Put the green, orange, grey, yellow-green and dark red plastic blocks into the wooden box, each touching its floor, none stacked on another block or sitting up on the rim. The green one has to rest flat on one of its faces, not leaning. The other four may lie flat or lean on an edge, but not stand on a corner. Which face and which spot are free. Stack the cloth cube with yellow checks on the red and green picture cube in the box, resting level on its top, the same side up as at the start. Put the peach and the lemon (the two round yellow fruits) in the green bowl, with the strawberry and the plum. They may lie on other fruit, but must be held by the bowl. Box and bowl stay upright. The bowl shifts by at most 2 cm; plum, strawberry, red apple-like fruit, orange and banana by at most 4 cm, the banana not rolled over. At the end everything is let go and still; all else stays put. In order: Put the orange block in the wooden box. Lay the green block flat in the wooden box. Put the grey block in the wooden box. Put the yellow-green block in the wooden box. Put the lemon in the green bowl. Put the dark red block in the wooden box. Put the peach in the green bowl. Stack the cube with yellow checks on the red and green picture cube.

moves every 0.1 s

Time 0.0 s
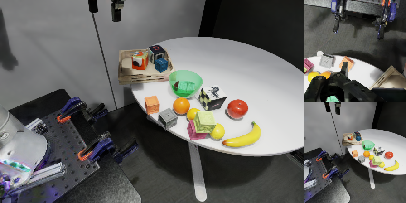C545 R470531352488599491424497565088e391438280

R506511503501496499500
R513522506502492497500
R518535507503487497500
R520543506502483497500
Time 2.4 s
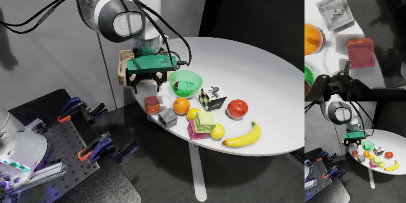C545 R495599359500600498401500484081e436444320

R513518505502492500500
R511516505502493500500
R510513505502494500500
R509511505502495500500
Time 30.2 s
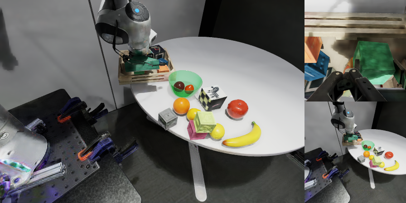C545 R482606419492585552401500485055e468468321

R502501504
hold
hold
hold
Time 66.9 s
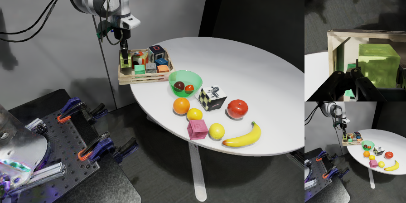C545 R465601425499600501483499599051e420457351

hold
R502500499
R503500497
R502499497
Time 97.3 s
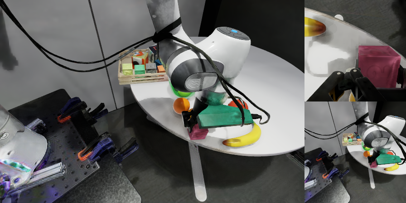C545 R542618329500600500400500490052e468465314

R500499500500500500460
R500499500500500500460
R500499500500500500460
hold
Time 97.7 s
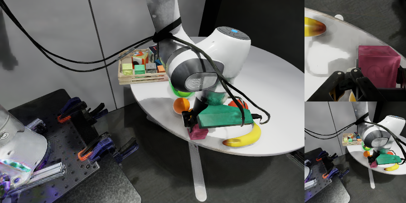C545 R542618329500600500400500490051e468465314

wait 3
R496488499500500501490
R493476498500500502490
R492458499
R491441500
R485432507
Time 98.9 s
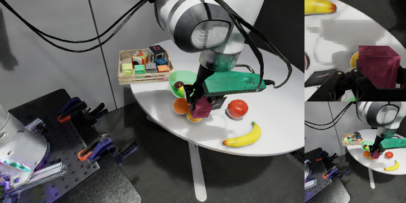C545 R540595338499600502401499486050e456453312

R460481535497493501490
R463487534497493500490
R465489534497493499490
R474491521497496499490
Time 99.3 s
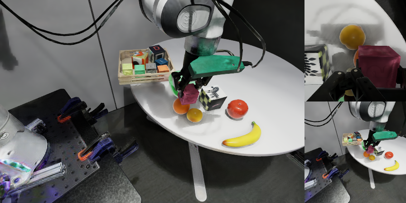C545 R531593351498600502403499477050e451450315

R475491521498496498490
R475491523498495498490
R472491529498494497490
R476492522498496498490
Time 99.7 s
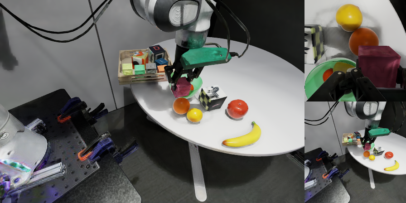C545 R526592361499600502405499470050e449450318

R474492523498496498490
R473493524498495498490
R471493528498494498490
R475493521498496498490
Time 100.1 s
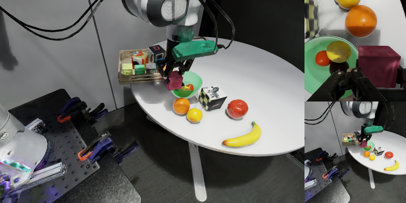C545 R520592371498600502407499464050e448450320

R474493522498496498490
R473494522497495499490
R470494526497494499490
R475494518497496499490
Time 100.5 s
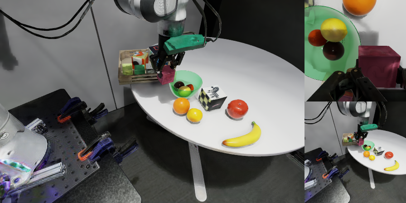C545 R513592381498600502410499457050e446450323

R475495520497495499490
R474496522496495499490
R471496527496494500490
R478496519496496500490
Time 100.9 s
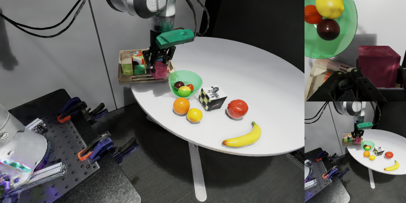C545 R505592390498600502413499451050e444450325

R479497521496495500490
R480498524496495499490
R478498530496494499490
R483499522496496499490
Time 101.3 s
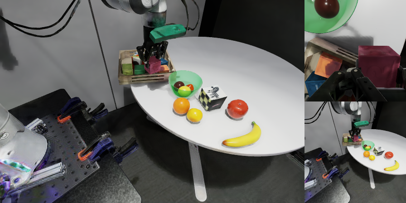C545 R499592399498600502417499445050e443451328

R482499524496496499490
R482499526496495499490
R479499531496494499490
R484499523496496499490
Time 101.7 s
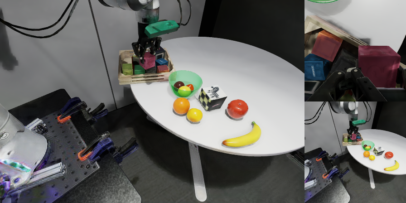C545 R493592408497600501421499439050e443452332

R483499524496495499490
R483499526496495499490
R480499531496494499490
R485499523496496498490
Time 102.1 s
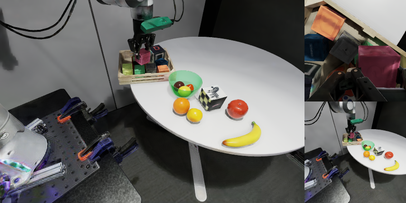C545 R487592418497600501425498434050e442454336

R484499525496496498490
R483499527496495498490
R480499532496494498490
R486499523496496498490
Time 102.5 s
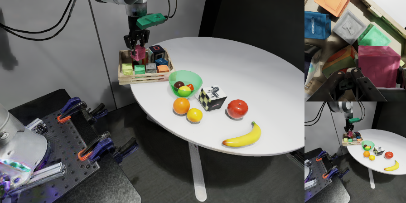C545 R481592428497600501430498429050e442457340

R485500525496495498490
R485500527496495498490
R482499533496494498490
R486499524497496498490
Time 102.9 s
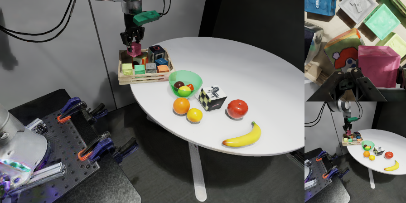C545 R475592437496600500435498424050e441460345

R485500526497495497490
R485501527496495497490
R484500529496494497490
R487500525496496497490
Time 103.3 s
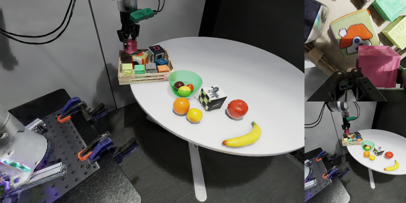C545 R469592446496600500440498420050e441464349

R491501523497497497490
R495502519498499497490
R497503516498500496490
R498502513498500496490
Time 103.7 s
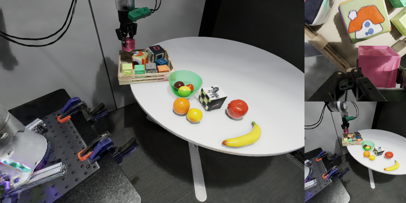C545 R466593453496600501443499418050e440468353

R498502510498500496490
R498500508497500496490
R499500507497501496490
R499499506497501496490
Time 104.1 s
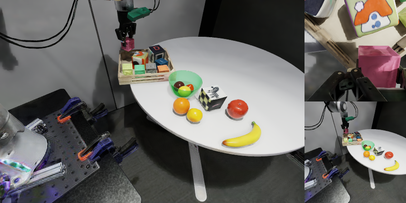C545 R465594457497600502444500417050e440470355

R499499506498501497490
R500499504498501497490
R501499501497501497490
R501499499497501496490
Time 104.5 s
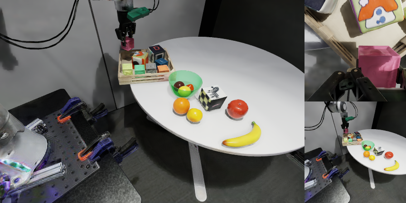C545 R464594459497600502444500417050e440471356

R501498498497501496490
R501498497497501496490
R502497497497502497490
R502497496497502497490
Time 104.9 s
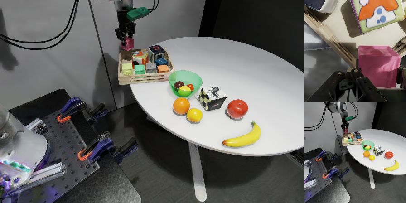C545 R464594459498600502444500417050e440472356

R502497497497501497490
R501498497498501498490
R501499498
R502499498
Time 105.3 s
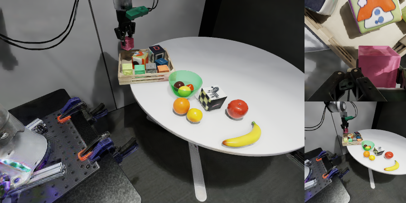C545 R464594459499600500443499418050e439472357

R502500498
R501499499
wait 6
R502506503502500499490
R503512507503499499490
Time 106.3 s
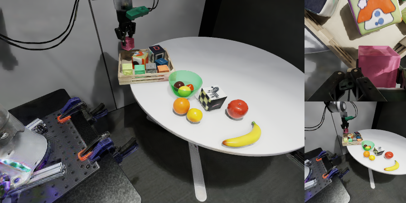C545 R465594458500600500443500418050e439472357

R503520507503499499490
R502528507503499499490
R501533506503499499490
R501535506503499500490
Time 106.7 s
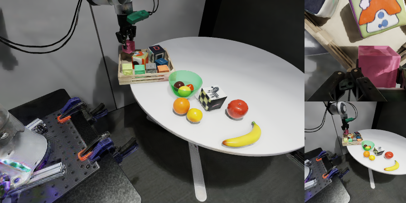C545 R465600458501600500444500417050e440474358

R500535507503499500490
R501533507
R501524508
R501522509
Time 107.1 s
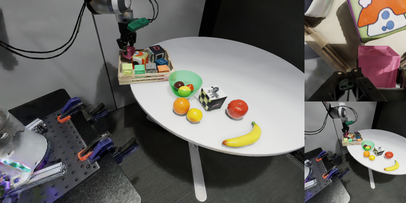C545 R465608458501600500444500417050e441478360

R501520509
R502520509
R501516508
R501515506
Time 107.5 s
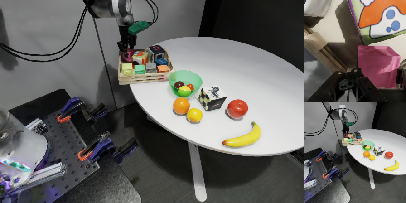C545 R465611458501600500445500417050e441481361

R500514505502500500490
R500514503501500500490
R499514503
R499515502500500501490
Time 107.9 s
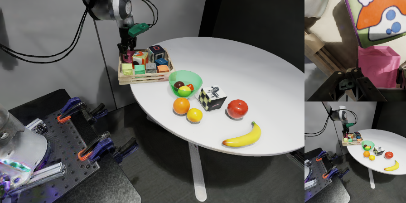C545 R465614457500600499445500417050e441482362

R499513503
R500510504
R500508504
R500506504
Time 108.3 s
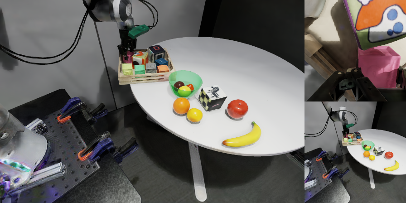C545 R465615457500600499445499417050e442483362

R500505504
R500504503501500500514
R499502503501500500513
R499501502501500500513
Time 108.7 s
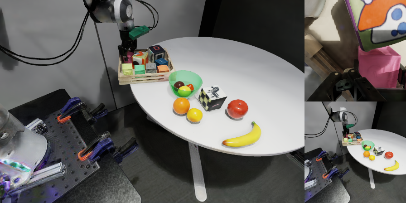C545 R465617458500600499445499417060e442484363

R499500502501500500506
hold
hold
hold
